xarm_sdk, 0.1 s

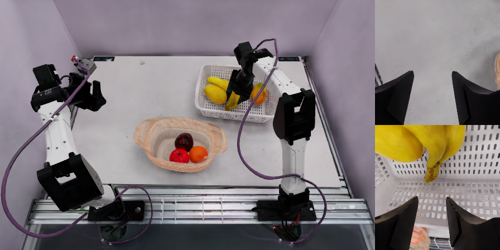R 427 -145 111, 22 13 -97, -27 -94 -19, 41. L 340 369 240, 74 -34 -59, -41 -91 0, 59. Camera -204 30 933, 52 2 -85, 0 -100 -2
right.set_servo_cartesian([427.3, -145.0, 110.9, -168.8, -10.2, -17.9])
right.set_gripper_position(415)
left.set_servo_cartesian([340.4, 369.1, 239.9, 179.7, -54.0, -24.2])
left.set_gripper_position(593)

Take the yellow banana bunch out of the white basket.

right.set_servo_cartesian([433.6, -147.5, 115.1, -166.4, -10.9, -19.5])
right.set_gripper_position(410)
left.set_servo_cartesian([340.3, 369.2, 240.0, 179.9, -54.1, -24.4])
left.set_gripper_position(596)
